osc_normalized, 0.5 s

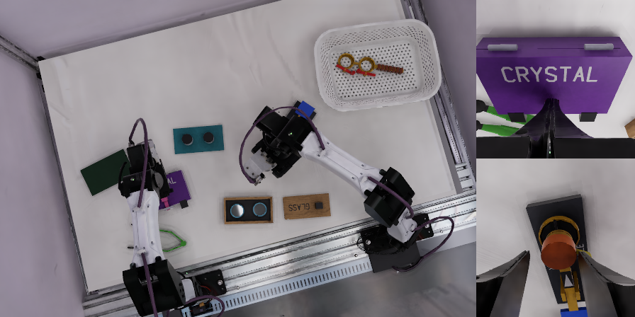R 314 -36 74, -16 27 -95, 88 48 0, 47. L 291 309 54, 9 1 -100, 7 -100 -1, 0. Camera 219 108 1322, 8 -2 -100, -26 -97 0

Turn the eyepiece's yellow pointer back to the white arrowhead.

[0.025, -0.001, 0.114, -0.050, 0.020, -0.324, 0.03, 0.000, 0.000, 0.000, 0.000, 0.000, 0.000, 1.00]
